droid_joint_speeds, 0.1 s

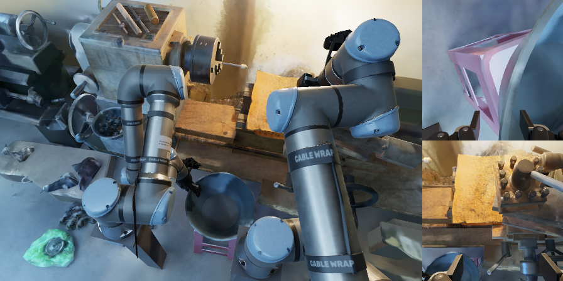R joints -72 -53 -113 -78 81 16, 370 -313 420, 47 -1 -88, 0 -100 2, 88. L joints -80 -162 -142 24 69 27, 273 67 -284, -11 -38 -92, -24 -89 39, 50. Camera -215 -136 960, 55 13 -83, 24 -97 0

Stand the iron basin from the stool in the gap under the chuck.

[0.00, 0.00, 0.00, 0.00, 0.00, 0.00, 0.00, 0.00, 0.00, -0.01, 0.01, 0.00, 0.00, 0.89]
